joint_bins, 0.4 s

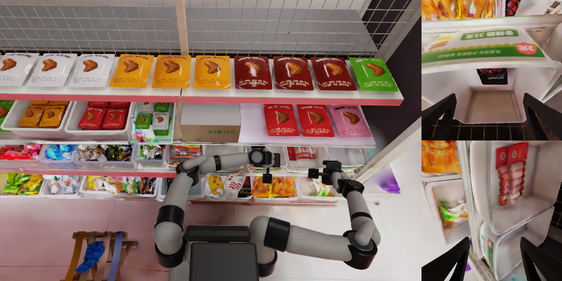R joints -67 100 -77 -94 -1 -16 -23, 383 -508 414, 62 0 -79, 79 0 62, 59. L joints -69 -11 -70 -77 -50 -12 -79, 445 -238 376, 44 -4 -90, 4 100 -2, 78. Camera -156 21 1486, 54 1 -84, 3 -100 1

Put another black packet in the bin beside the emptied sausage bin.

128 128 128 128 128 128 128 171 111 200 115 39 158 132 127 222
